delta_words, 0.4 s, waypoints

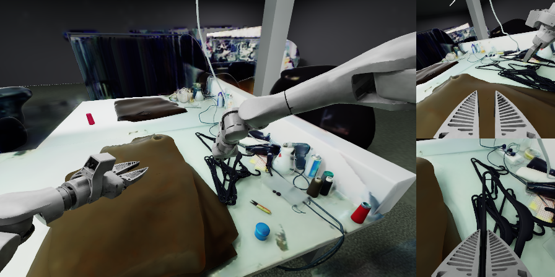R 59 483 642, -6 82 57, 99 0 11, 10. L -252 404 485, 34 36 87, 85 27 -44, 34. Base. Camera 649, 0 50 87, 100 0 0

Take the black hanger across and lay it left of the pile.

R right 0 tipaway 0 close 10 L right 17 up 29 near 63 tipnear 2 cw 22 tipleft 12 open 1 B500500500
